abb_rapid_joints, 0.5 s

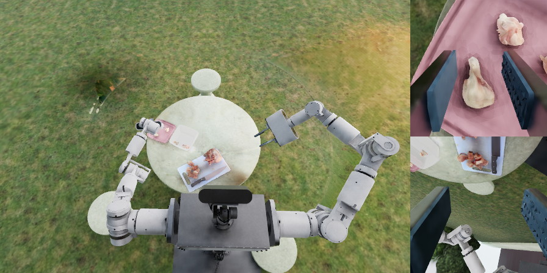R joints 23 59 -17 -73 -30 -72 -87, 435 -216 344, -13 68 -72, -88 -42 -24, 51. L joints -135 -80 124 -59 -18 72 -30, 683 444 58, 43 4 -90, 10 -99 1, 33. Camera -121 42 1355, 50 3 -87, 2 -100 -2
T_ROB_R: MoveAbsJ [23.4,58.9,-16.7,-73.0,-30.4,-72.2,-87.0], vmax, fine, tool0;
T_ROB_R: g_MoveTo 50.5;
T_ROB_L: MoveAbsJ [-135.0,-79.7,123.7,-58.5,-18.0,71.6,-29.5], vmax, fine, tool0;
T_ROB_L: g_MoveTo 33.1;

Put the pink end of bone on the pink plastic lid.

T_ROB_R: g_MoveTo 49.9;
T_ROB_L: MoveAbsJ [-135.3,-80.1,123.6,-59.6,-18.5,73.1,-32.5], vmax, fine, tool0;
T_ROB_L: g_MoveTo 33.7;
